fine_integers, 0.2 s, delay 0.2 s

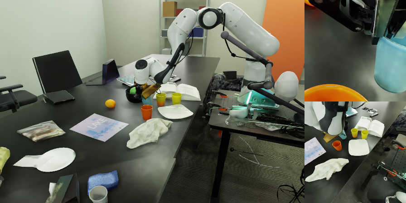R 683 108 100, 27 -51 -82, -43 -82 37, 6. Camera 98 1264 614, 37 -85 -38, -92 -39 -1
68349,10818,10040,25712,-4983,5140,616

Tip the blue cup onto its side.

62612,9992,10224,25570,-195,2883,35
